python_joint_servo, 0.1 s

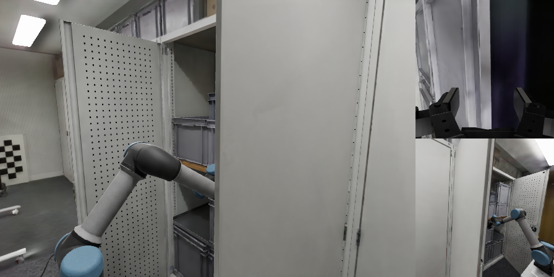R joints -183 -50 83 -153 -88 -92, 820 94 141, 50 0 -86, 86 -2 50, 56. Camera -153 -727 728, 69 71 -14, 72 -69 0
arm.servo_j([-3.202, -0.867, 1.449, -2.679, -1.534, -1.602])
arm.gripper.move(0.056)

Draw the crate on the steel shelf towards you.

arm.servo_j([-3.195, -0.809, 1.406, -2.684, -1.546, -1.618])
